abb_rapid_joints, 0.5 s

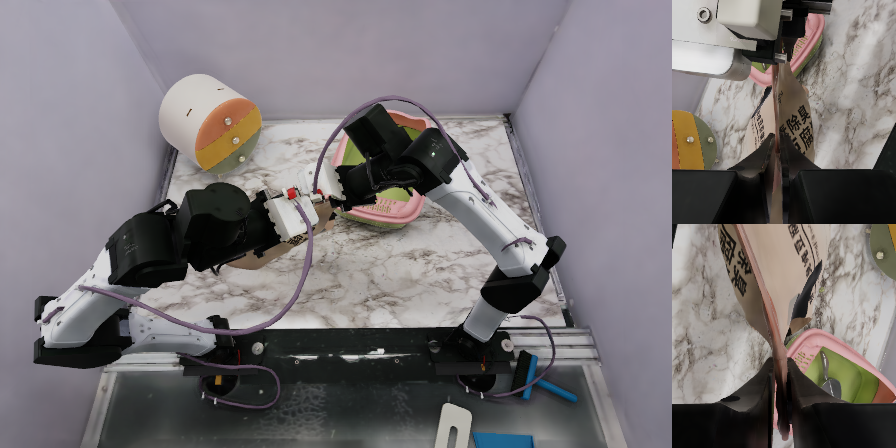R joints 51 96 121 -75 -21 -57, 220 12 338, 8 69 -72, 89 27 36, 10. L joints -71 62 97 -64 -19 19, 147 99 398, 59 -66 -46, -80 -41 -44, 6. Camera -175 10 951, 49 1 -87, -1 -100 -2
T_ROB_R: MoveAbsJ [50.7,96.3,121.0,-75.0,-21.3,-56.5], vmax, fine, tool0;
T_ROB_R: g_MoveTo 9.6;
T_ROB_L: MoveAbsJ [-70.8,61.6,96.6,-64.4,-18.8,18.6], vmax, fine, tool0;
T_ROB_L: g_MoveTo 5.7;

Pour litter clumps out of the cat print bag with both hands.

T_ROB_R: MoveAbsJ [51.8,98.0,124.9,-81.0,-20.6,-58.6], vmax, fine, tool0;
T_ROB_R: g_MoveTo 0.0;
T_ROB_L: MoveAbsJ [-73.8,61.0,93.7,-61.4,-22.3,17.3], vmax, fine, tool0;
T_ROB_L: g_MoveTo 0.0;
